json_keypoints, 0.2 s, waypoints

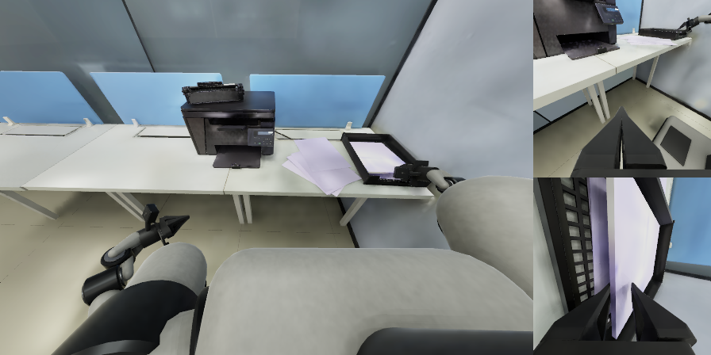R 560 -537 41, 79 14 -59, 60 -2 80, 29. L 335 352 12, 70 -67 -26, -69 -72 1, 0. Base. Camera 61 60 503, 70 0 -71, 0 -100 0
{"right": {"points": [464.8, -553.9, 112.1, 545.1, -536.0, 21.4, 574.7, -537.2, 60.7]}, "left": {"points": [251.9, 432.1, 43.4, 328.6, 344.6, 12.1, 342.4, 359.1, 12.0]}, "base": [0.0, 0.0, 0.000]}

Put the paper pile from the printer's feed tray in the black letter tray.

{"right": {"points": [446.9, -555.9, 114.8, 525.0, -538.1, 21.9, 555.9, -539.7, 61.0]}, "left": {"points": [251.9, 432.2, 43.2, 328.5, 344.7, 12.0, 342.4, 359.1, 11.9]}}
